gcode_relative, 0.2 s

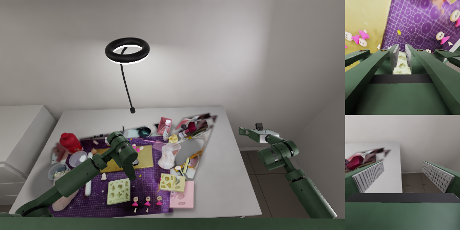R 671 -429 174, 75 -2 -66, -2 -100 2, 85. L 444 199 62, -1 0 -100, -87 -50 1, 16. Base. Camera 114 -2 905, 67 -1 -74, 0 -100 1

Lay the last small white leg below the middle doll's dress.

T2 G91 G1 X37.3 Y21.5 Z-5.5 A-0.1 B-0.4 C-14.3 S17.8
